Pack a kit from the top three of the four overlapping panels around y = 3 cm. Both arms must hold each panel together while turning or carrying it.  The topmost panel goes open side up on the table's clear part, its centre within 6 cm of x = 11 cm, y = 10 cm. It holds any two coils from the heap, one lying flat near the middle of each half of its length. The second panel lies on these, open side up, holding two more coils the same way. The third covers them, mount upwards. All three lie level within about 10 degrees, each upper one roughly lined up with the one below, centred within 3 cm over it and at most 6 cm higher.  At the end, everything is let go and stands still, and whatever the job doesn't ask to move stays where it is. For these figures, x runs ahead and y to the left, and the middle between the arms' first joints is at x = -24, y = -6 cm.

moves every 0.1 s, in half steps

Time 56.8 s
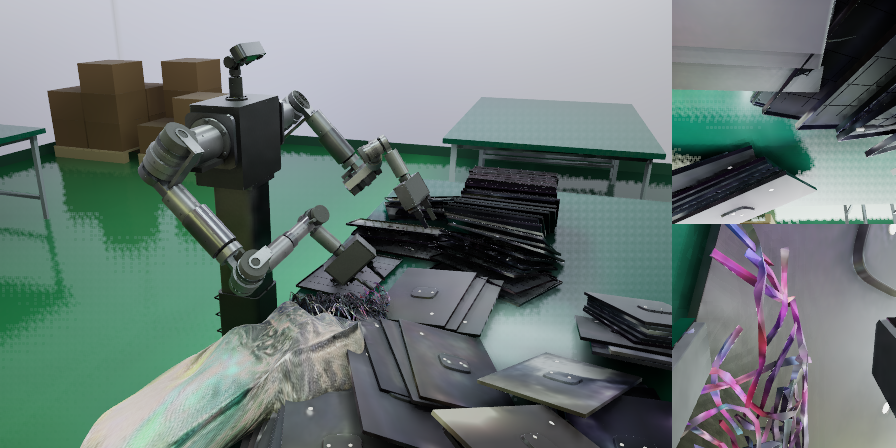C519 R529704680573569500568427493045e433666612 L576668714550584478543499590080e529642801

L475624400e463530435
L467626399e458528434
L460624404502504499500e456526435
L456608418503506497500e457522443
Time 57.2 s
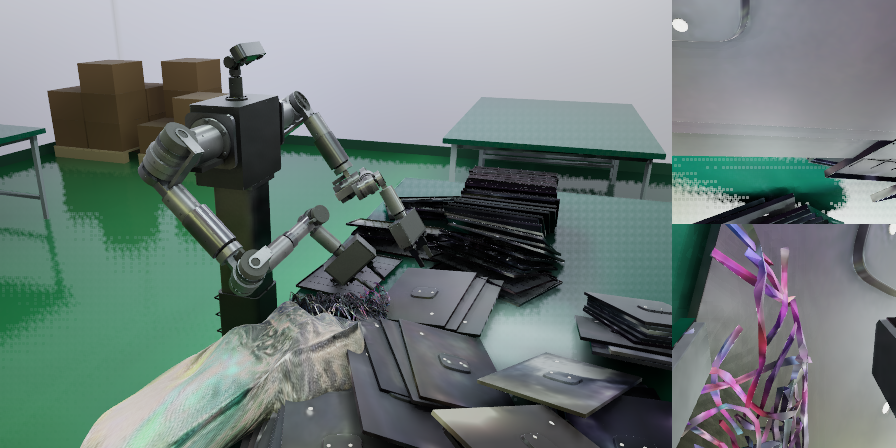C519 R529704680573569500568427493045e433666612 L570693694550584478544498590080e521647789

L460590432e462518450
L466568449502504499500e471512462
L478540470e482508481
L489514487e493504494
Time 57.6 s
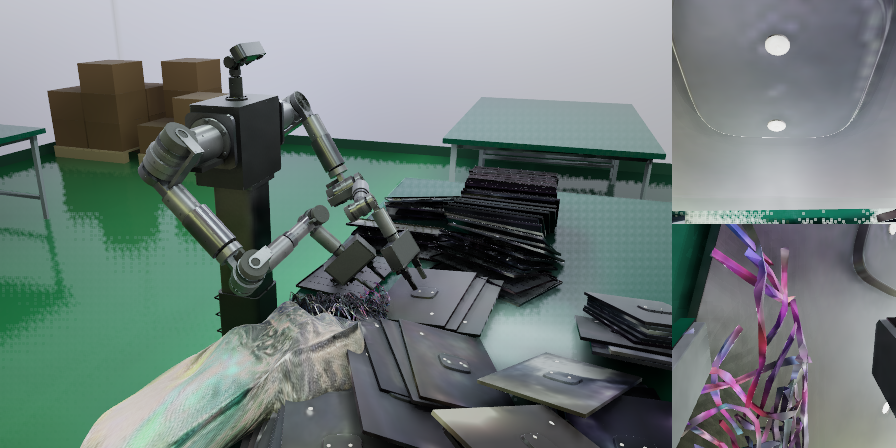C519 R529704680573569500568427493045e433666612 L564705685550583477546497589080e515650782

L497502497
hold
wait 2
R500502500 L507508497
L517516494
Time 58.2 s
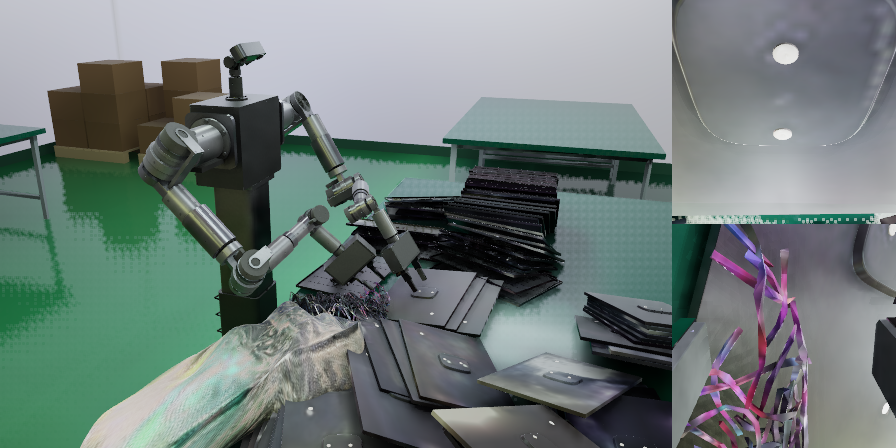C519 R529704680573569501568427493045e433667613 L565707684550583477546497589080e514650781

Re474522527 L519518493e472520489
Re465528532 L514518493e463528486
R495506504 L502526493
L503518497
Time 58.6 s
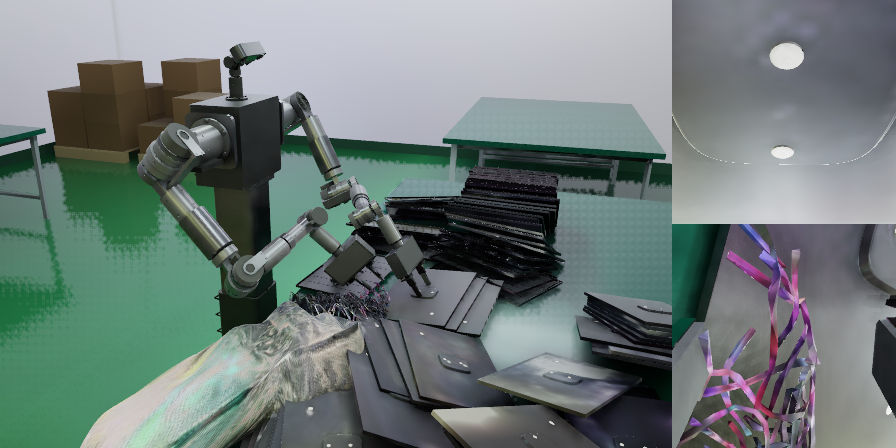C519 R529704680573569501569428494045e429670616 L568710683550583477545497589080e510653778

R503498497e478518526 L506510498e474518493
Re471522530 L504508499e469522492
R496504501 L493512498
L497508499498500501476
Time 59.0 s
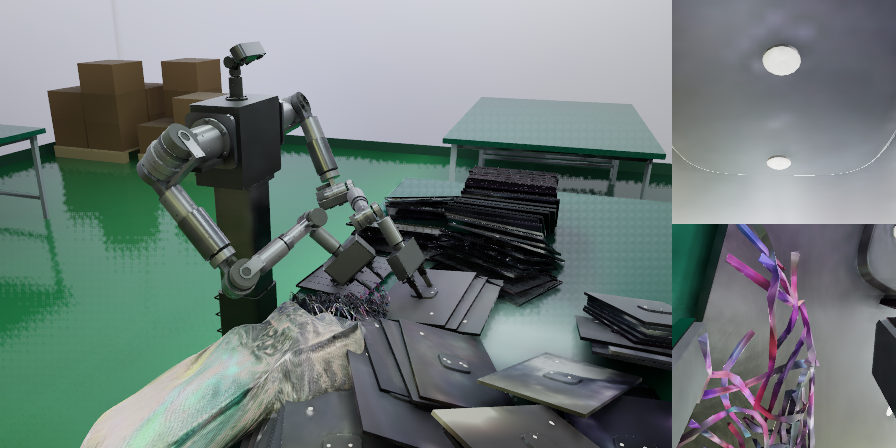C519 R529704680573569501569428494045e427671618 L569711682551583477546497589075e506655777

L499502498500500500476
L499502503500500500486
L498500501500500500486
L499502503500500500486
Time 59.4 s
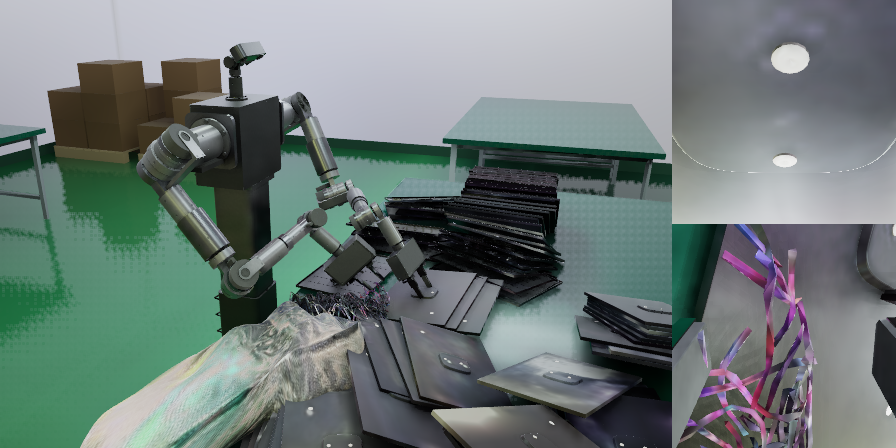C519 R529704680573569500569427494045e426672619 L569711682551583477546497589071e507655777

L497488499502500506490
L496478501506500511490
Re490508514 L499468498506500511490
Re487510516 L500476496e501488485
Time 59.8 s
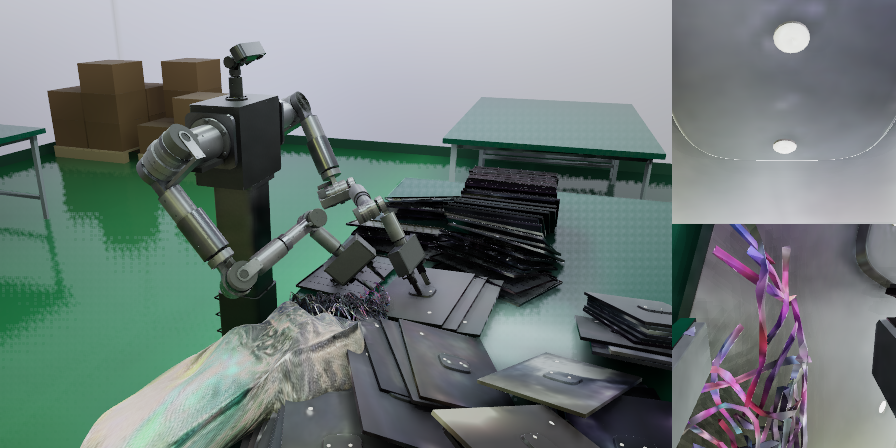C519 R529704680573568500568427494045e425673620 L568709683545587480546496589065e508651774

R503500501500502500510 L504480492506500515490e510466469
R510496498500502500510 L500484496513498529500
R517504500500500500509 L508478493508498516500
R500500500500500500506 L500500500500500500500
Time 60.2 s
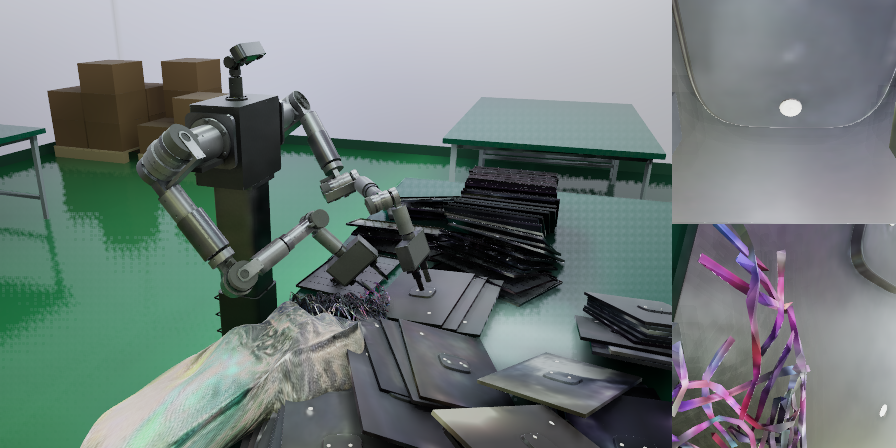C519 R531704680573569500569427494059e425673621 L568706682534593486545497589057e511643767

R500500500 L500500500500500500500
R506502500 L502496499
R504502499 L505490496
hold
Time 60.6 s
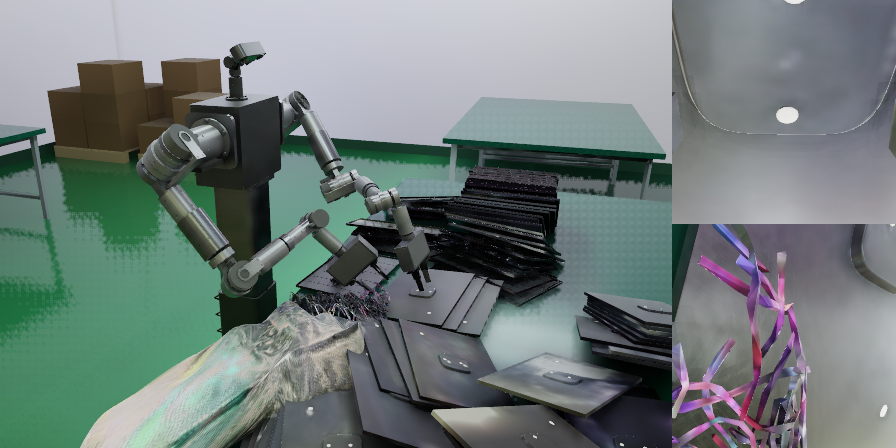C519 R531705680573569500569428493060e425673621 L568706683533593487545497589057e511643767

hold
hold
hold
hold
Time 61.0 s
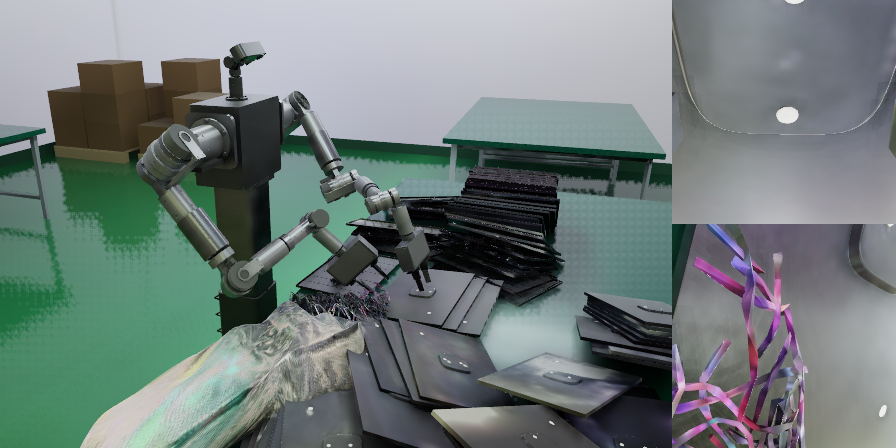C519 R531704680573569500569427493060e425673621 L568706683533593487545497589057e510643767

hold
hold
R496498501500500500492 L494500502498500494511
R493498503500500500492 L491498504495500491511
R492498501 L488504507495502493500
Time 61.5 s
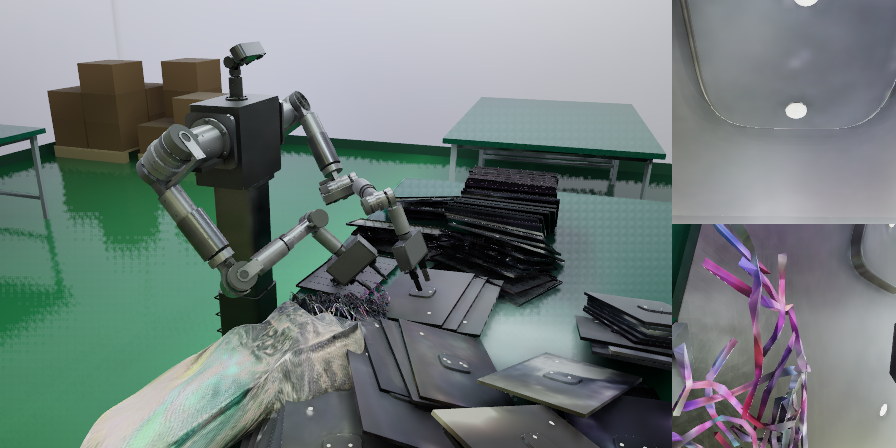C519 R530704680573569500569427493054e425673621 L567706682537591484546497589068e510646769

R494498500 L490506508497502493500
R494498500 L492504507497500493500
R494500502 L491504505498500494500e499516520
R496500501 L493504505498500494500
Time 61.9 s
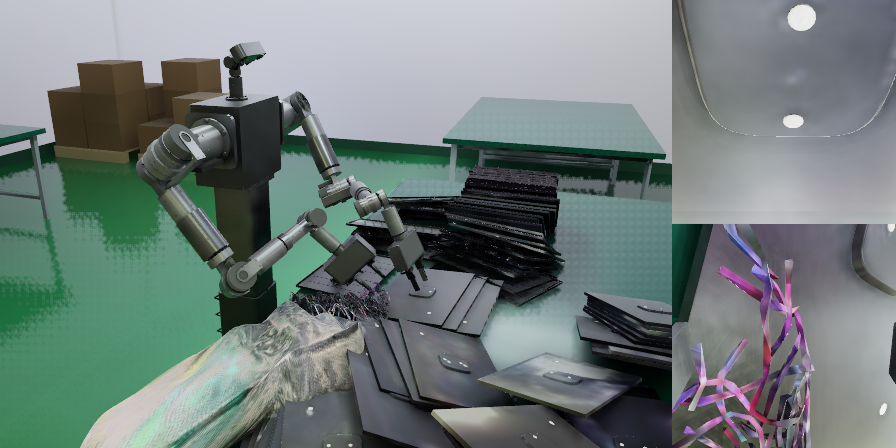C519 R529704681573569500568427493054e424673622 L565706684542589482546497589068e508650773

R496498500500500500491e488506507 L495502504498500494512
R496498500500500500491e488506509 L495502504497500497512
R494500502 L495502504497500497500
L495502504499500496500
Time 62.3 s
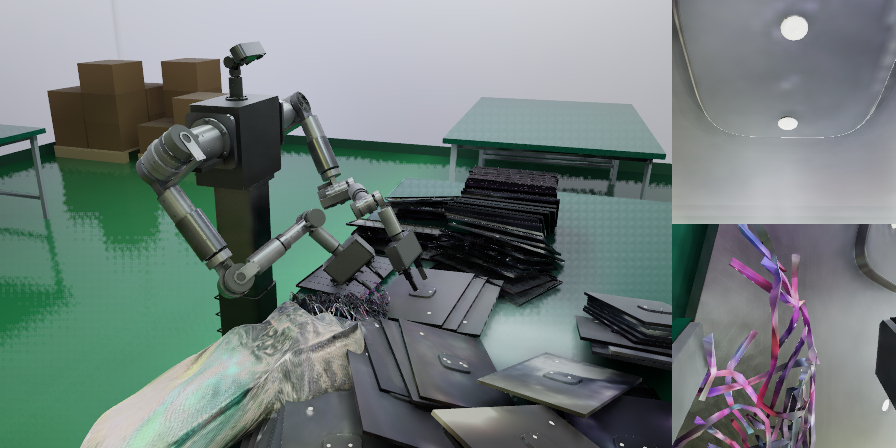C519 R528704681573569500569428493046e423674622 L565706684544588480545497589080e508653776

R498500501 L494502502499502496500
R496500501 L494500502499500496500
R496498501 L495502504499500496500e481518505
R496498500 L494502502497500497500e479520506
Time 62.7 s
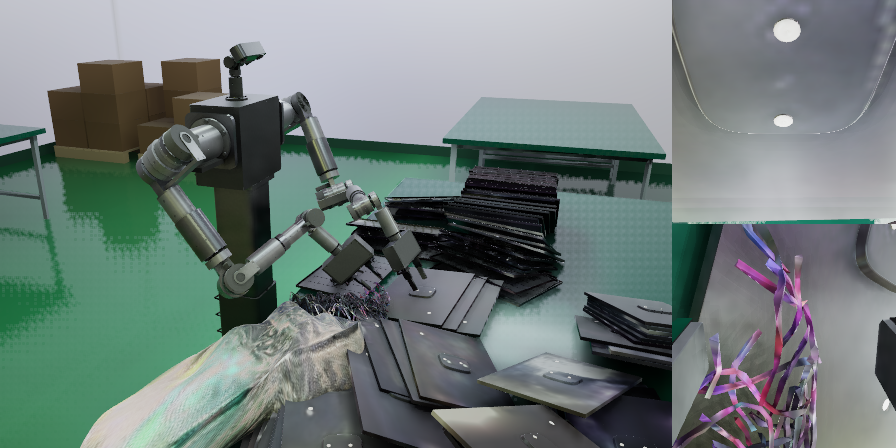C519 R527703681573569500569428493046e422674623 L564706685547585479546496589080e506655777

L492504501497500497500
R496500501 L494502502499500496500
R496500501 L495502504499500496500
R496500501 L494500502499500496500
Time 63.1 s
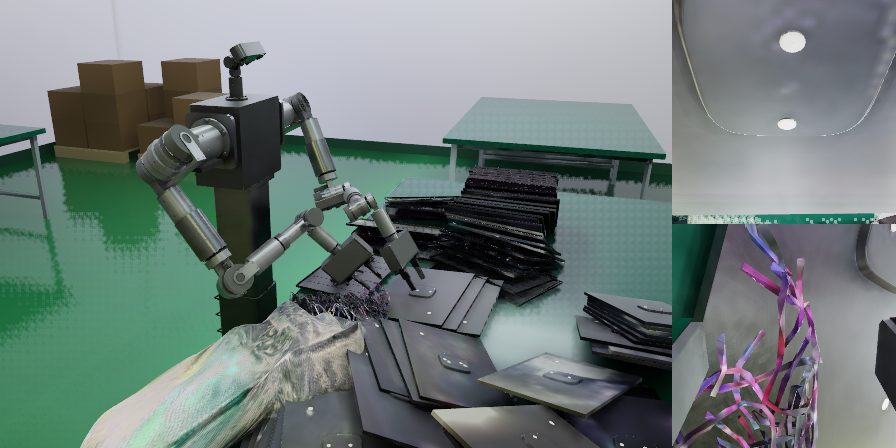C519 R527703681573569500568427493046e422675623 L563705685550584477546497589080e504658779

R496500501 L494502502499500496500
R498500501 Le486512503
Le487508500
hold
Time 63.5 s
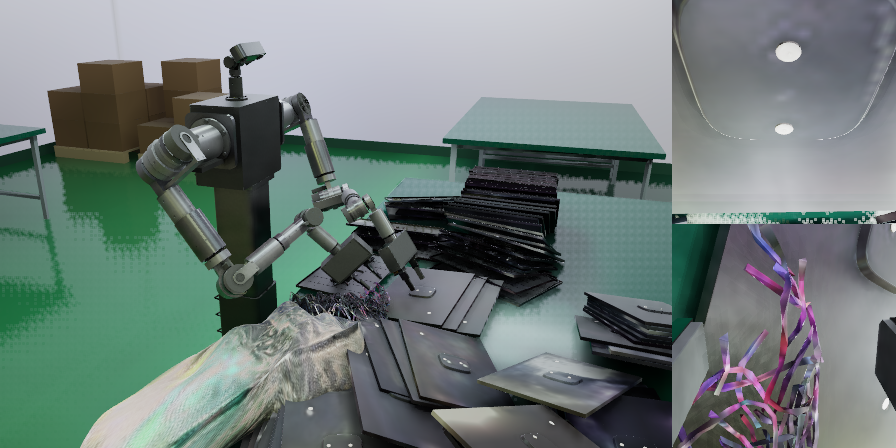C519 R527703681573569500568427493046e422675623 L563706686551583477546496589080e502659779

hold
hold
R502502499 L509506496
R506506500 L517514494
R508508499 L521518492
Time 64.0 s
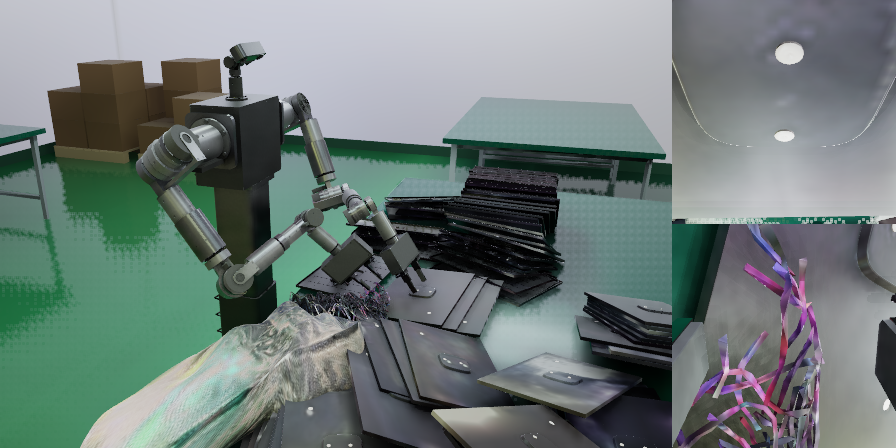C519 R527704681573569500569427493046e422675623 L565708685551583477546496589080e503659779

R504504500 L513510495
L509510496
L511516496
L509514496
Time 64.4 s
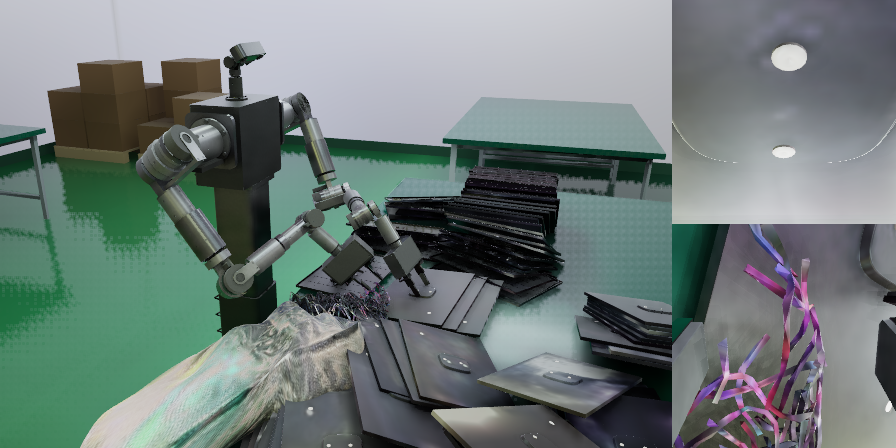C519 R527704681573569500569428493046e422675623 L567711684551583477546496589080e503658778

L506510498
L504508499
L502510499
L502508499500500500476
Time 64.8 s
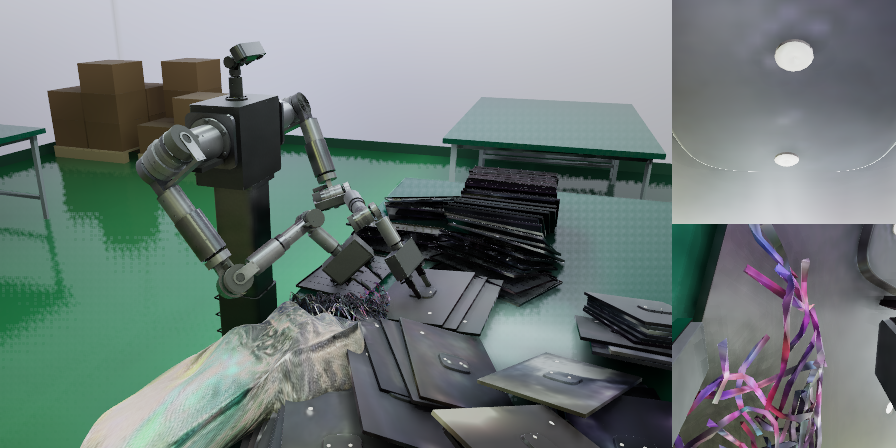C519 R527704681573569500569428493046e422675623 L568712683552582477546497589075e503657777

L501502502500500500476
L499502503500500500486
L501504502500500500486
L500502500500500500486
L498490501504500505490
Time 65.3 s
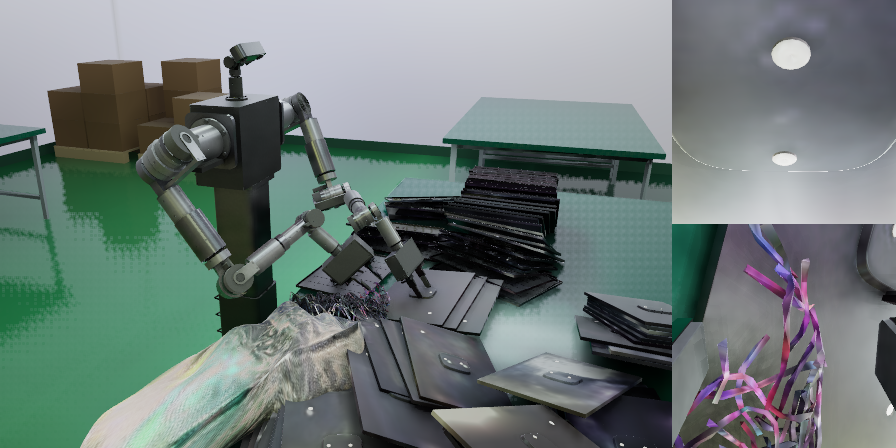C519 R527704681573569500569428493046e422675623 L568712683551583477546497589071e503657777

L495478504506500511490
L496470500504500511490
L499476498503500507490
R506498498499498498509 L502478495508500516490
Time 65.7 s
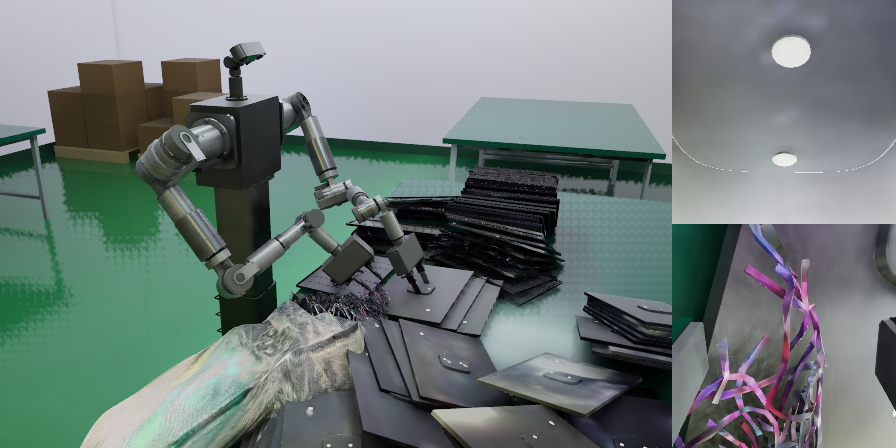C519 R528704681573568500568427493049e422675623 L566709684543588481546497589071e506653774

R510496498500498500509 L505478496515498529490
R516504498500500500509e504500509 L507476491509498518490
R521512499500500500506e502500512 L505484492e528468494
R520518501 Le524482508
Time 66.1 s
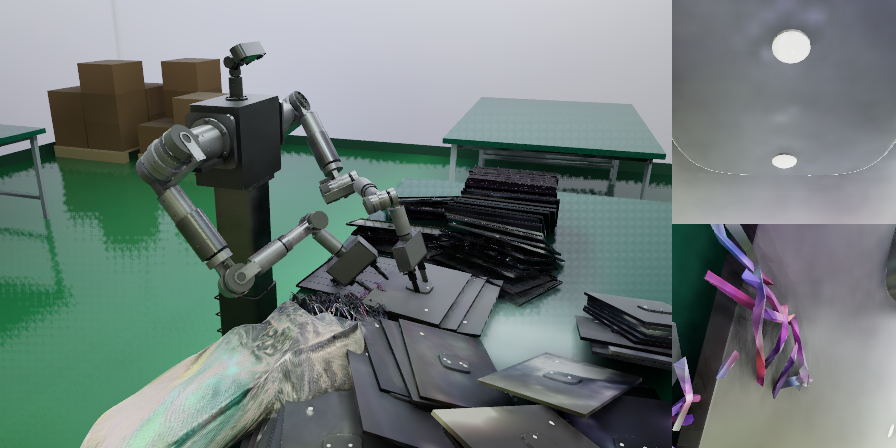C519 R531706681573568500568427494061e423674624 L566707683532594486545498589071e510644767

R522520500 L510496505
R522518500 L504498500501500502490
R521516499
R522516500
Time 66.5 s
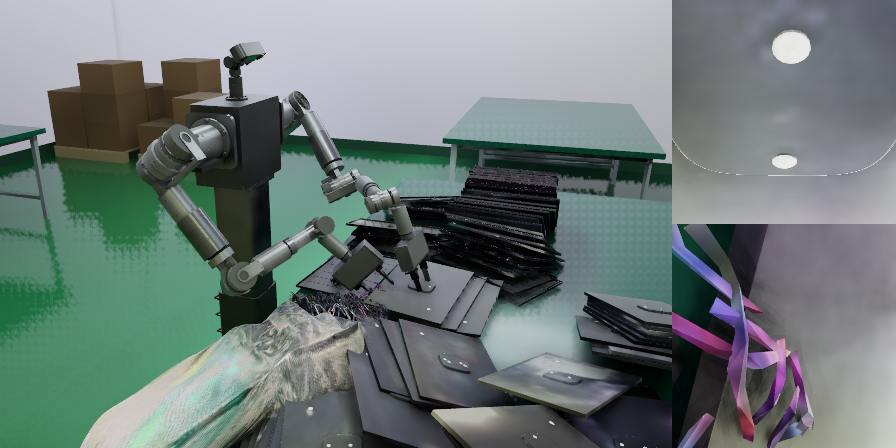C519 R535709681573569500568427493061e424674625 L567706683533594487545497589071e512643768

R517514500
R511494500500500489489 L500498500503500503490
R506476500503498480489 L500494500505500507490e515470490
R502476499503496480495 L504488499503500507490e519466489
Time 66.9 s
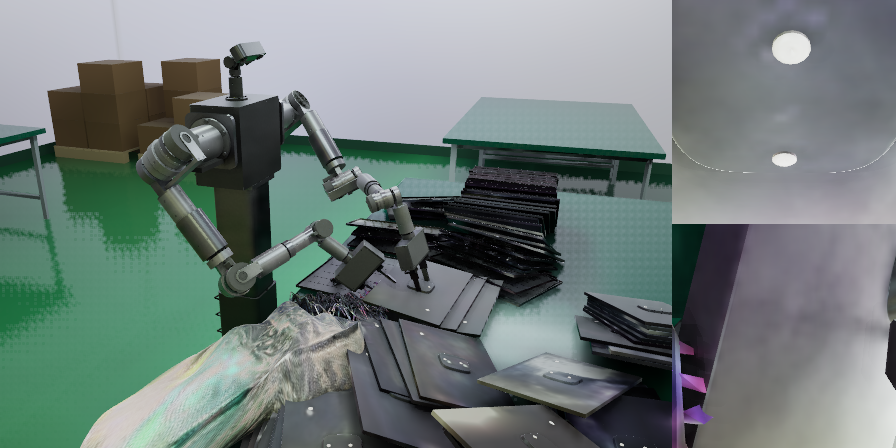C519 R538707682579561502561421494052e422675624 L567706683529595488545497589071e513640767

R502484495501498485500 L506490500
R497486497503498480488 L504490499503500503490
R496476500505496468488 L500488500
R495478498506496464484e428524495 L501484497
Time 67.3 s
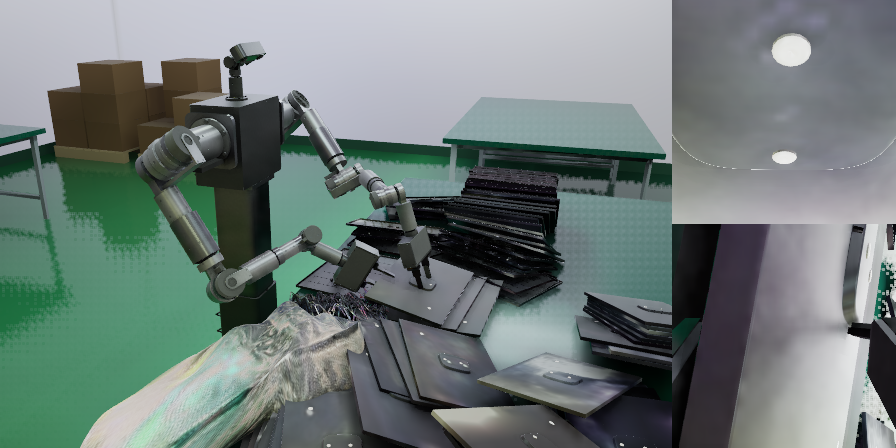C519 R539701682590543506544410492038e414678621 L568703683528595489545496589071e515636765

R494480496508496465487e426524507 L503484497
R492486496510498469485 L501486497
R498482494508500465488 L503486497
R497494499507500485484 L502490499e511484502
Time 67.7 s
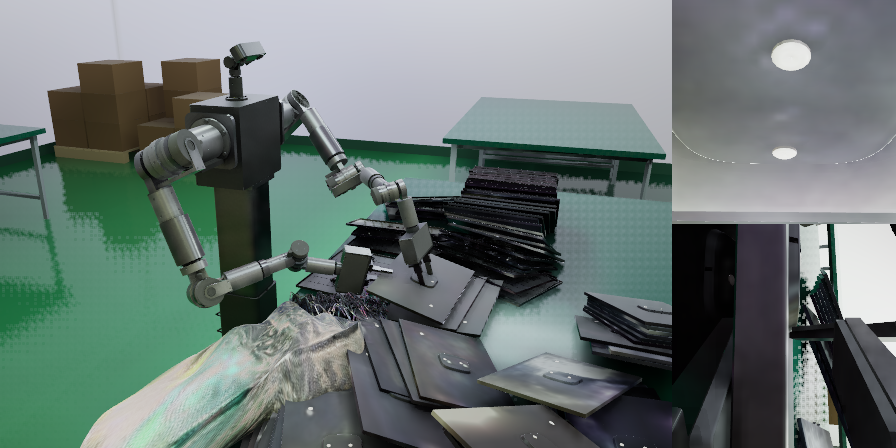C519 R539697681598519510521403487018e401681623 L568700682528595489545497589071e516634764

R496508500503500503486 L500492500e511486502
R501490502507492506496 L507490502
R503480501508484505500 L504492499
R504476494508484504500 L503490497
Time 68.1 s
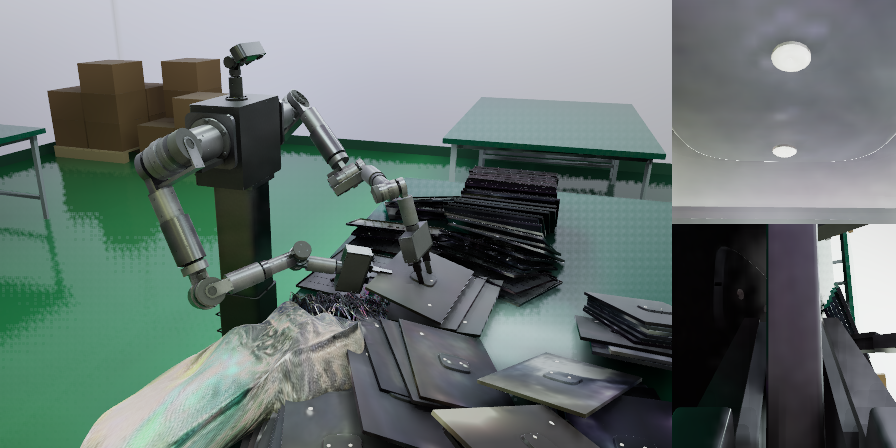C519 R539695681596523517526405483011e404679616 L568699681527596489545497589071e517632764

R504478494505486502500 L504492499
R504480494505488502500 L504492499
R504482494505488502500 L502494499
R504484494504488500500 L503494501
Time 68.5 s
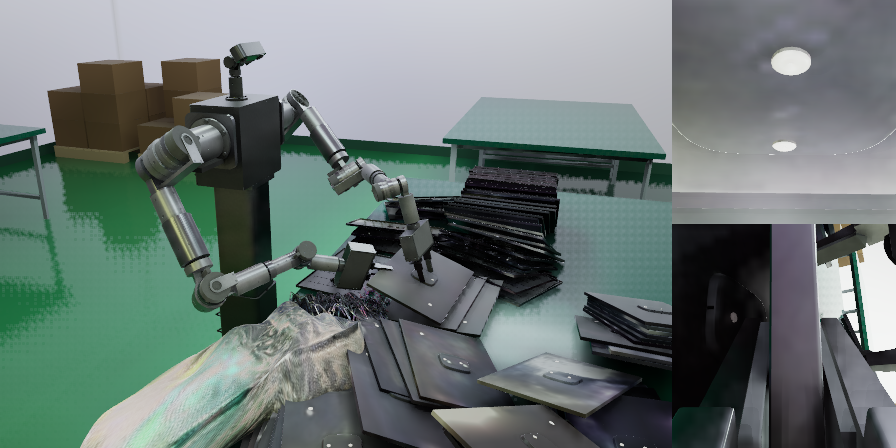C519 R539692681593524528530407481010e409675605 L569697681527596489545497589071e517631764

R503488497502492499500e505492479 L502496499
R502492495503494501500e503492484 L502496499
R501492497507492502500
R503488497504490500500 L500496500
